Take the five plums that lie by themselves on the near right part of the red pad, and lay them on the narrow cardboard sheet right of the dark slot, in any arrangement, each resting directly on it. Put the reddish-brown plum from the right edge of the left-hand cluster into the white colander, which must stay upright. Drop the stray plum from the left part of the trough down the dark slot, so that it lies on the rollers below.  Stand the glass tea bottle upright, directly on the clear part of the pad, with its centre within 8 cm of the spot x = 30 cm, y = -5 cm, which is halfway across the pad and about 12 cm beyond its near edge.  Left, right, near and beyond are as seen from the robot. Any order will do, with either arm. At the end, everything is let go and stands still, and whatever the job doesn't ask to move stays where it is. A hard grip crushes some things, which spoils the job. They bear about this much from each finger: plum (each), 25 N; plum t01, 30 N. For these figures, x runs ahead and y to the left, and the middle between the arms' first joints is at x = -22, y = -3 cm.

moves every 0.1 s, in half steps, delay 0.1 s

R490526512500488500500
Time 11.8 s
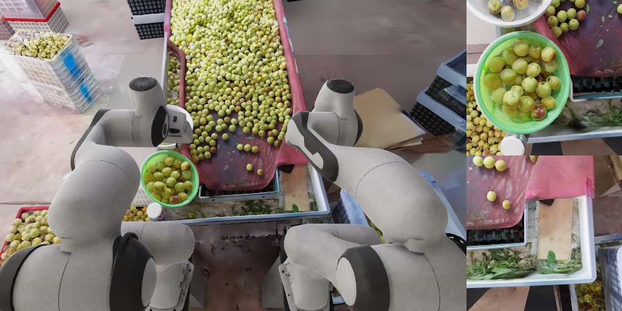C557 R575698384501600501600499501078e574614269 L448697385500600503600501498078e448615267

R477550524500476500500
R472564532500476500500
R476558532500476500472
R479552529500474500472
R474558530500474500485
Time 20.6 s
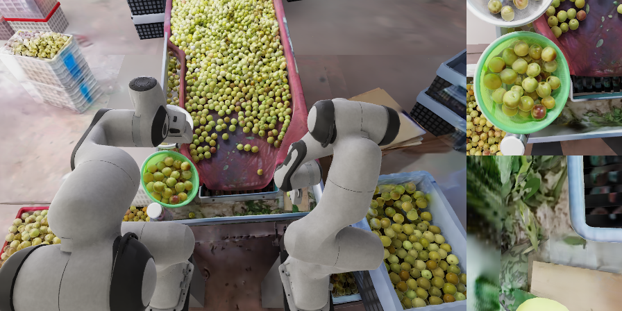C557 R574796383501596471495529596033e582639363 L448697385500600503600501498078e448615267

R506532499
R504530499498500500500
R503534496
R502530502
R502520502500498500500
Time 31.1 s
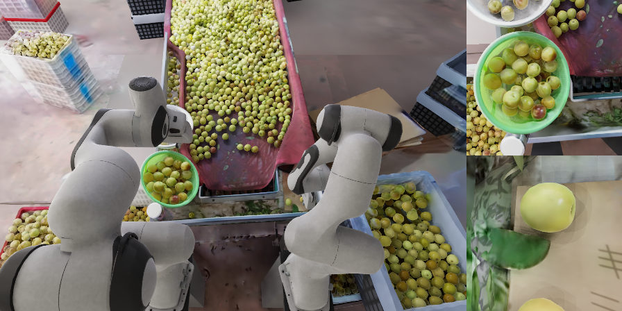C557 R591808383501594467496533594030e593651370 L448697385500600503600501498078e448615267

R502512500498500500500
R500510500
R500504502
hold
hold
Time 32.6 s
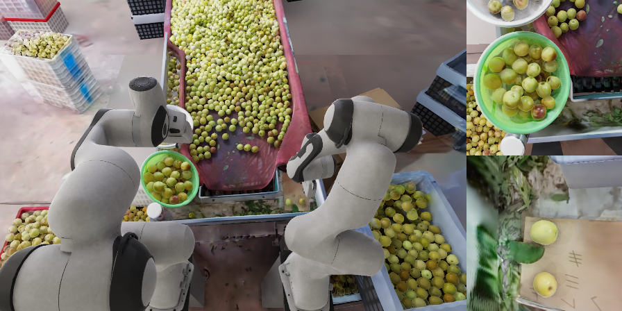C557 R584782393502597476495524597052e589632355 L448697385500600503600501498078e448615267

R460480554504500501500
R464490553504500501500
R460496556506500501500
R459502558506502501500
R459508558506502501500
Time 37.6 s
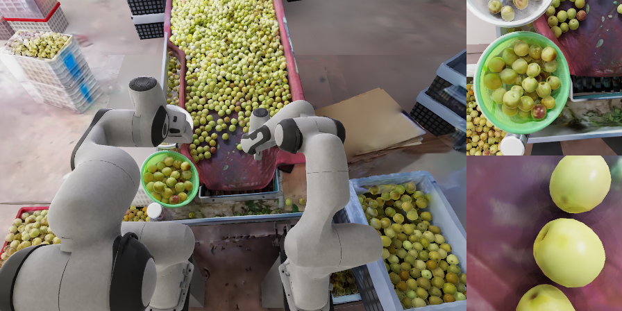C557 R538807455500600500495500600052e566673380 L448697385500600503600501498078e448615267

R498510502
R498514502
R498510500
R498504502502500500481
R500500500500500500481
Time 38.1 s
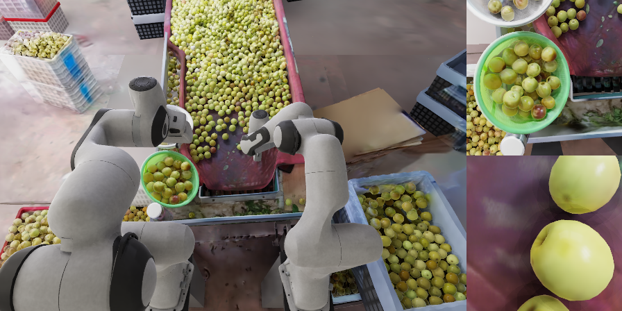C557 R537809455500600500495500600038e566675380 L448697385500600503600501498078e448615267

R500500498500500500495
hold
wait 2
R503462496
R505424493502500500500
R515390482504500501500
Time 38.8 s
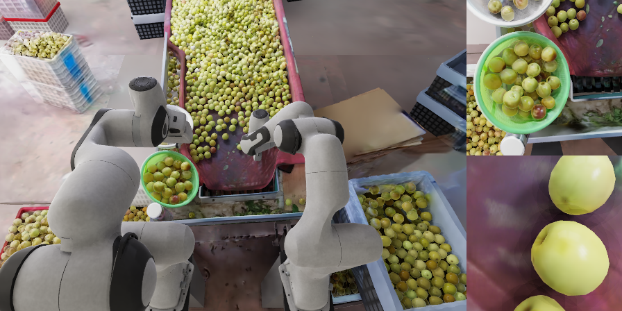C557 R538802456500600501495499600035e567669378 L448697385500600503600501498078e448615267

R524388468504500501500
R539414452
R546432447504500501500
R548456446
R544470449506500501500
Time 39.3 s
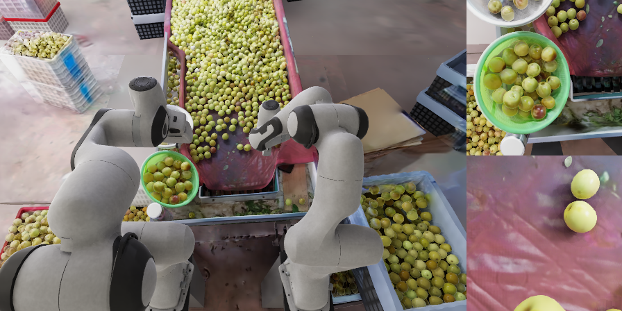C557 R548781445500600504495496600035e572647370 L448697385500600503600501498078e448615267

R543482453
R545488451
R548492450504500501500
R547494452
R546500447
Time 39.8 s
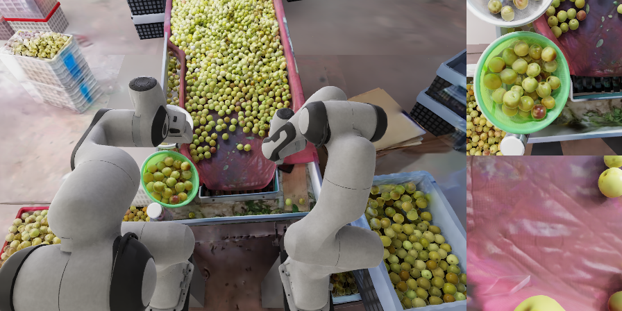C557 R560779431500600507496493600035e577638363 L448697385500600503600501498078e448615267

R547500452504500501500
R547498454
R545498451
R545498451504498501500
R547502454
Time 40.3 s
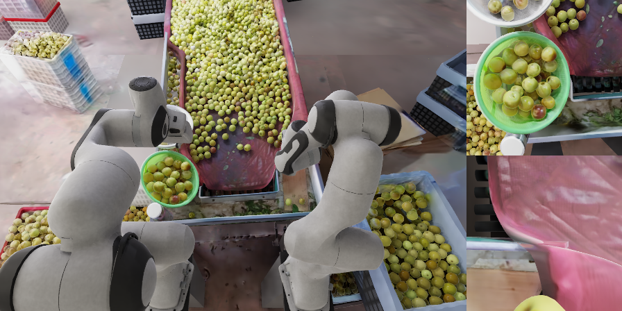C557 R573779419500600509495491599035e582635360 L448697385500600503600501498078e448615267

R548506450
R547510454504500501500
R547512456
R543524455504500499500
R540532458504500499500
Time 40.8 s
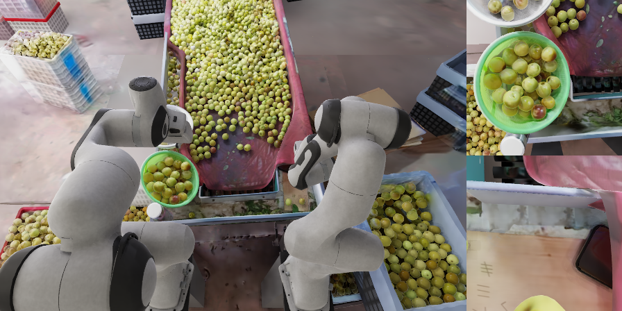C557 R585783405499599511496489599035e585636360 L448697385500600503600501498078e448615267

R535542466
R532546467504498501500
R529554477
R522558482504500501500
R511538496
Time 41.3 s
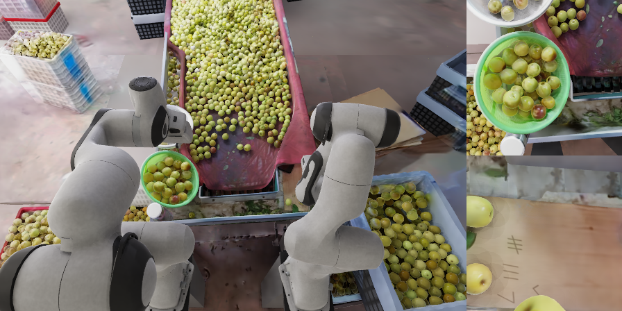C557 R593796396499599514495486599035e586646368 L448697385500600503600501498078e448615267

R508530501
R506530501502500498500
R504532499
R502528500
R503518505
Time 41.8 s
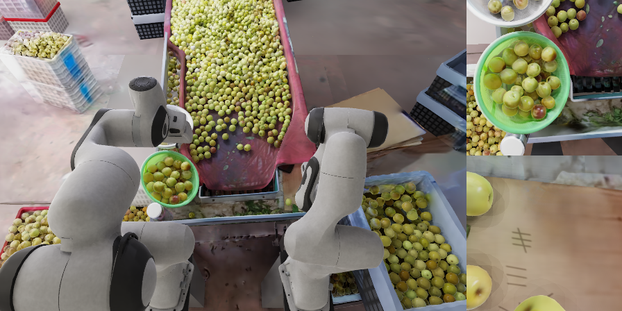C557 R594804395499599515496485599035e586656373 L448697385500600503600501498078e448615267

R503518505
R502520502
R501516504
R501514504
R501508504
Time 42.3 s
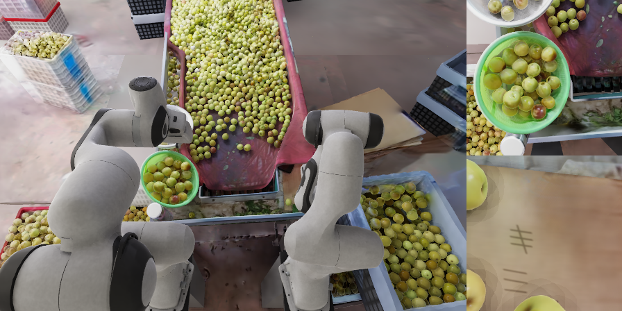C557 R595808395499599515496485599035e586660375 L448697385500600503600501498078e448615267

R499510504
R499512504
R499512504e510510502
R501506504e510504500
hold
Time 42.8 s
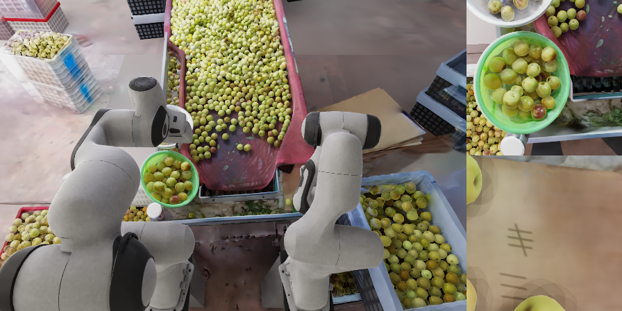C557 R594810396499599515495485599035e586662376 L448697385500600503600501498078e448615267

hold
hold
hold
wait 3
R500496500500500500508
R500492500500500500508
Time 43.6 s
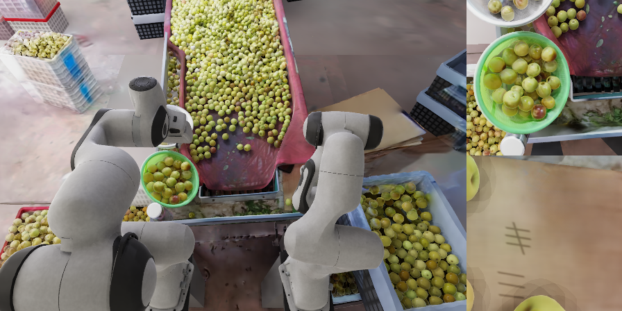C557 R595810396499599515496485599036e587660375 L448697385500600503600501498078e448615267

R500468500500500500507
R500446498
R500416498
R501404496
R491402503498500500500
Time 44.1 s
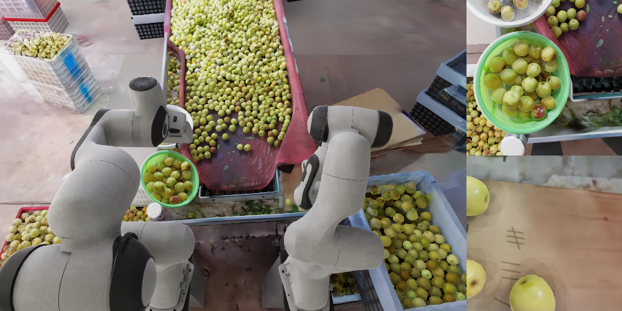C557 R594794397499599516495484599041e587647368 L448697385500600503600501498078e448615267

R482410511496500499500
R469432527494500501513
R463448534496500501513
R458470541496500501507
R452482542
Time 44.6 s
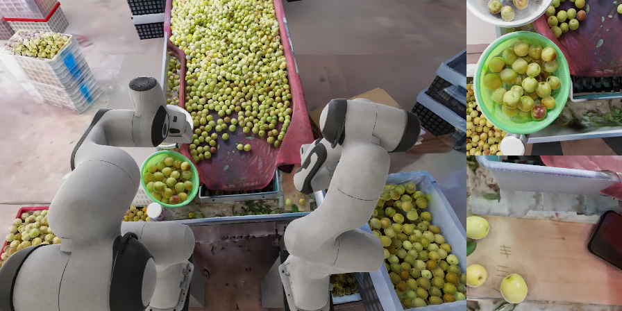C557 R587777404499599513495487599053e586630355 L448697385500600503600501498078e448615267

R449494548
R453500548496500499500
R451510548
R450514550
R451518548498502502500
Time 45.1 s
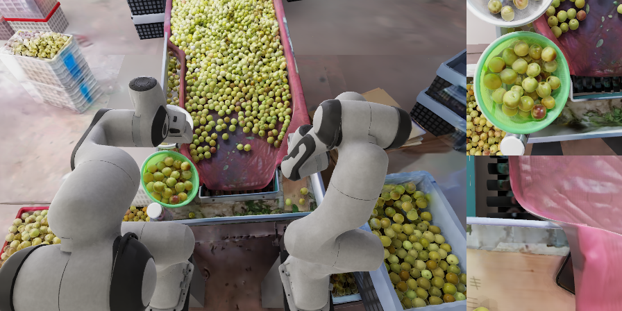C557 R573777416500599510495490599053e581632357 L448697385500600503600501498078e448615267

R453520546496502501500
R452518550
R451520548496500499500
R449520546
R452518550496500499500
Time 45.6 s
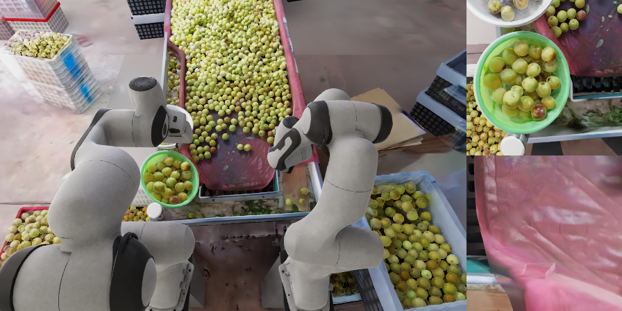C557 R560781428500600507495493600053e576638363 L448697385500600503600501498078e448615267

R453518548
R453520548496500501500
R451520548
R452520550496502501500
R451522548
